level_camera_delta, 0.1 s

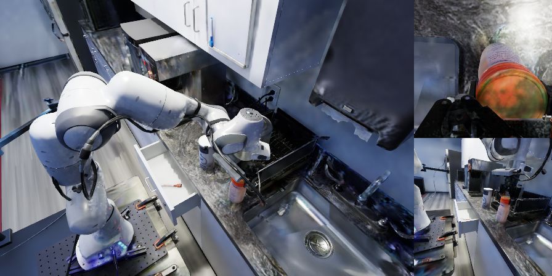R 133 780 530, -1 100 -2, -58 1 81, 71. Camera 1127, 0 71 70, 100 0 0

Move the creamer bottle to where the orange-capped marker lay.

R500500507502501499460
